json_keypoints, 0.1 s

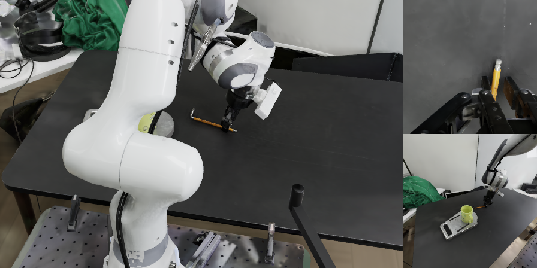R 557 -101 14, 6 25 -97, -97 23 0, 22. Camera -598 -236 1045, 72 13 -68, 18 -98 0
{"arm": {"points": [549.6, -130.6, 130.1, 577.5, -105.7, 14.1, 536.2, -95.9, 14.0]}}

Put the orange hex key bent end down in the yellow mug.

{"arm": {"points": [549.4, -130.7, 130.0, 581.9, -106.8, 14.0, 531.4, -94.9, 13.9]}}
